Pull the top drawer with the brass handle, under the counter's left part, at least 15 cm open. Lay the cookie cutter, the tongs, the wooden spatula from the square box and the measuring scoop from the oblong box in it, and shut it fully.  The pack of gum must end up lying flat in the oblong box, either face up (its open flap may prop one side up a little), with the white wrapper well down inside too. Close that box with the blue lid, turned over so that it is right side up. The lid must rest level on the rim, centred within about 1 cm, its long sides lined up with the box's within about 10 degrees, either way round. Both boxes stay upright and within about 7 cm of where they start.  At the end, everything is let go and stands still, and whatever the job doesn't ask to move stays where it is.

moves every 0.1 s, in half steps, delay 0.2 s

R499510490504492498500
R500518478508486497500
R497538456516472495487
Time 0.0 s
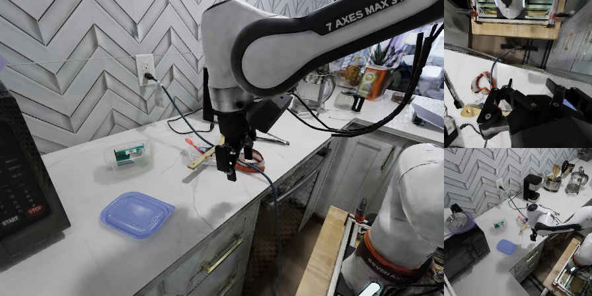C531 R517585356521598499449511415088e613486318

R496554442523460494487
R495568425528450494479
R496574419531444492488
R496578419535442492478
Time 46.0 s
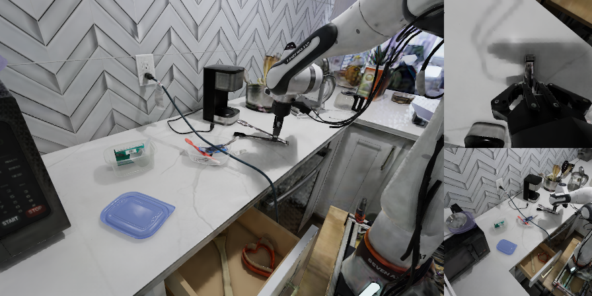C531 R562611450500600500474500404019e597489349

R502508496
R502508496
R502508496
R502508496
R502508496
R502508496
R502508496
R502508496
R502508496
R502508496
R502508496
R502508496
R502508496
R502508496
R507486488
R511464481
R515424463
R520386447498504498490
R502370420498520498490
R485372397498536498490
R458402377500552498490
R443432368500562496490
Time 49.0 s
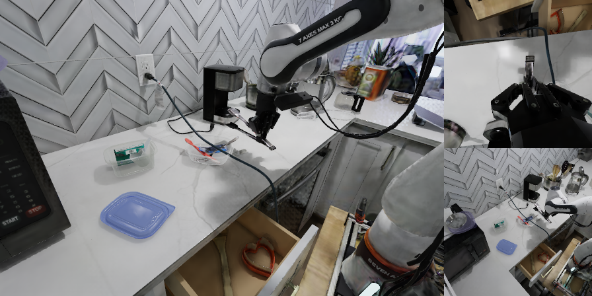C531 R537593412499600500419499441019e607486321

R437468373498576496490
R439468371498576496490
R447472366498574498490
R454474360498572498490
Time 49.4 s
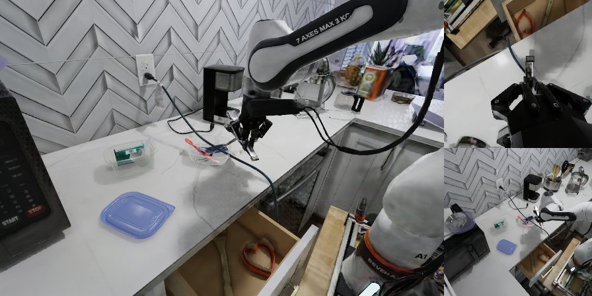C531 R524592394498600500404498473019e607487315

R466478351496568498490
R477482346496566498490e547520433
R489486339496562498490
R502488334496560500490
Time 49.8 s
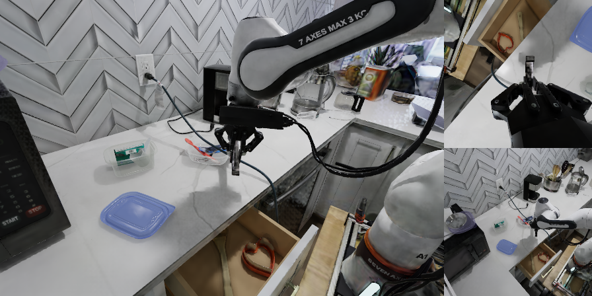C531 R513591374496600498400496506019e609488308

R514492329496554500490
R526496327496550502490
R532506332496548502490
R535516336496546504490
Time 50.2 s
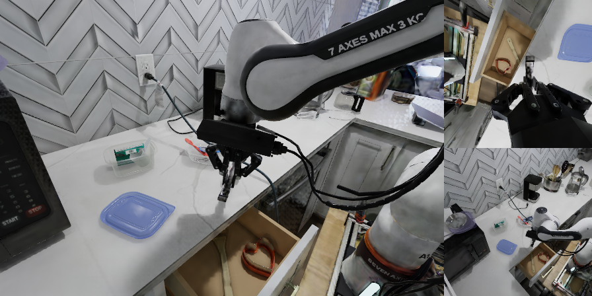C531 R509592349493600494405496532019e616491301

R535544368498536504490
R529568400500528506490
R522594445500518506490
R516610475500512506490
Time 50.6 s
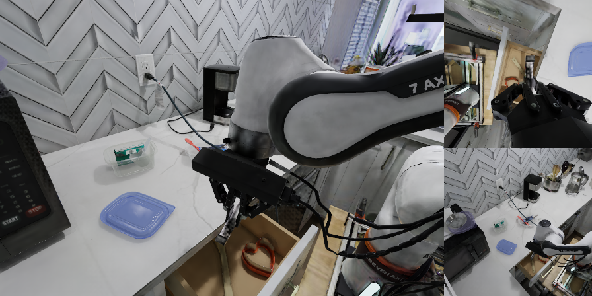C531 R511598325490599491413495548019e625496294

R511620491498506506490
R505626492496500506490
R501628490496492504490
R499628486494486504490
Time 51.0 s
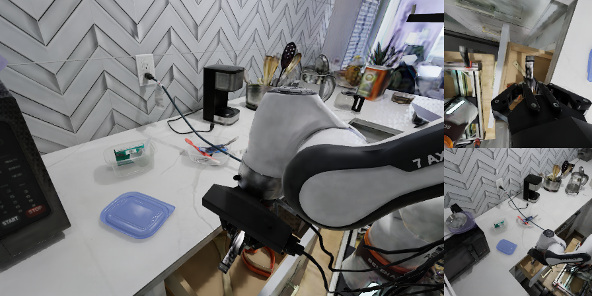C531 R514614322484598493416490553019e624495295

R495618482494480502490
R491608479494474502490
R487600479496470500490
R483594479498468500490
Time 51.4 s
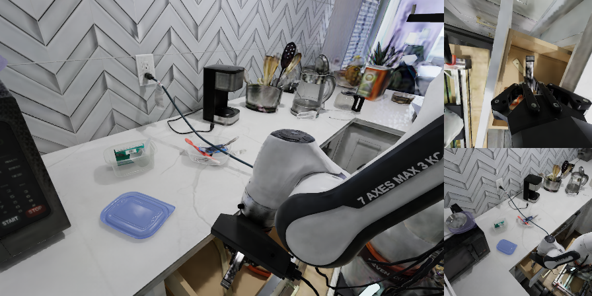C531 R515631323481598493413487547019e607489306

R481582481498472494490
R477570478499478490490
R473556482499490486490e410526588
R475548486503496484490e424526559
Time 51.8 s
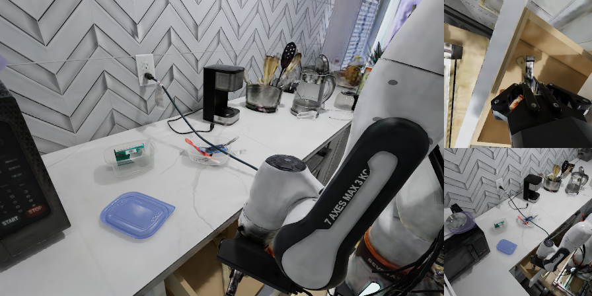C531 R516644323483598493406486532019e587488322

R479546488507500480490e431526535
R481546491510502479490e435528516
R482544497514504477490
R480540503514504477490
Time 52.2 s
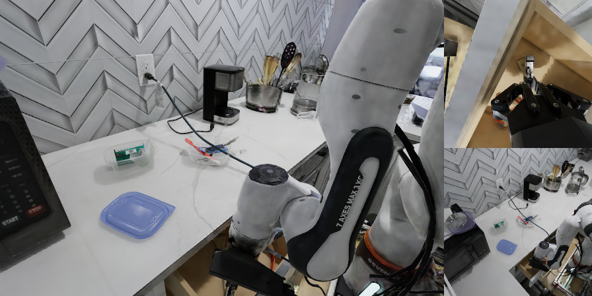C531 R514651322489599493404491527019e577491331

R480526505511504483490
R483514507509504487490
R487504509509504491490
R491496509507504492490
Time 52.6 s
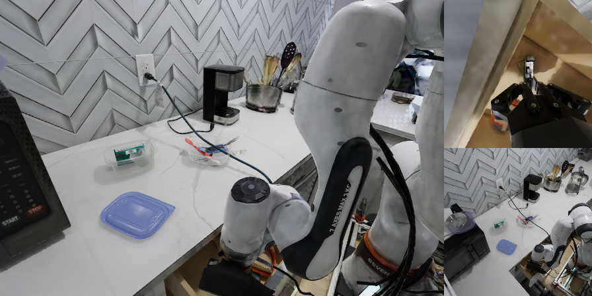C531 R513657321497600497404498527019e569495332

R493494510506502494490
R493494508506502494490
R493494508506502494490
R498496504504502496490
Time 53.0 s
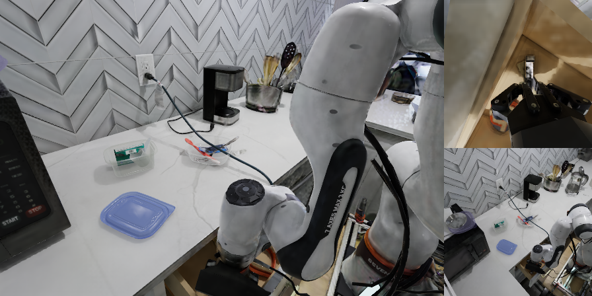C531 R512658321498600498404499527019e568495332

hold
hold
R504498502
hold
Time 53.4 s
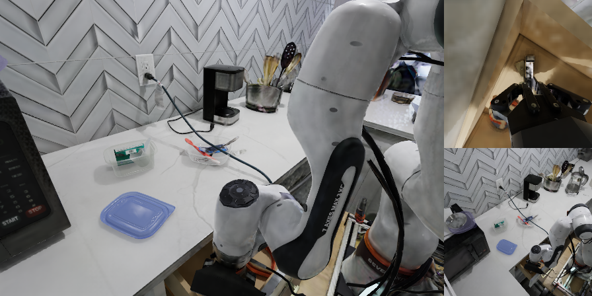C531 R511657322500600500404500528019e568495331

hold
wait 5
R502498500500500500516
R502498500500500500516
R502498500500500500516
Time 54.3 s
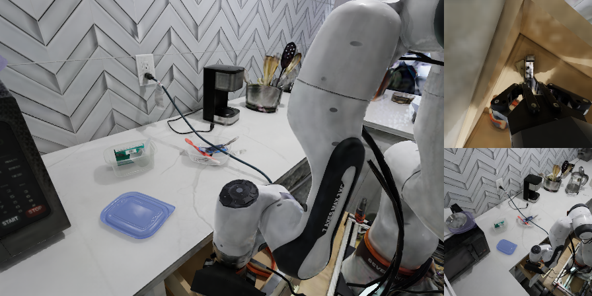C531 R512658322500600500404500528019e568495331

R502498500500500500508
hold
hold
hold
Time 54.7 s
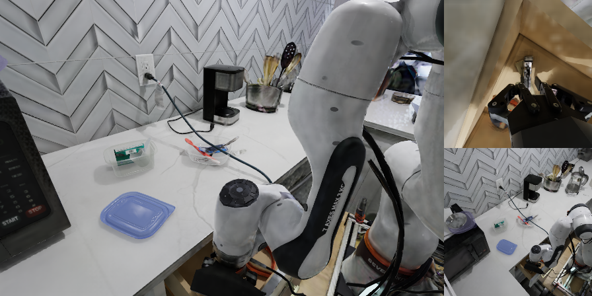C531 R511657322500600500404500528035e568495331

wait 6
R502478498
R504456498
R508418497
R514388497
R516364499
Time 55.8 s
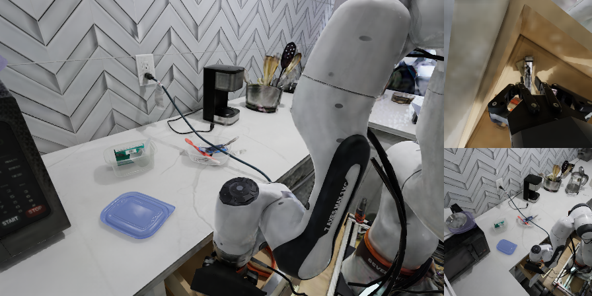C531 R512655322501600500404501529035e572494330

R520352503
R516338507
R509330509
R502324506
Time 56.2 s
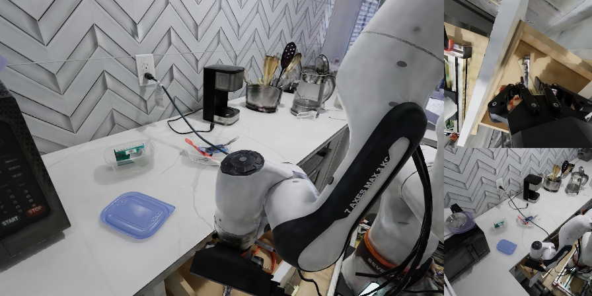C531 R513637321502600500405502530035e591488326

R493320508498496504500
R470328524496496504500
R449338541496496504500
R419374567494494502500
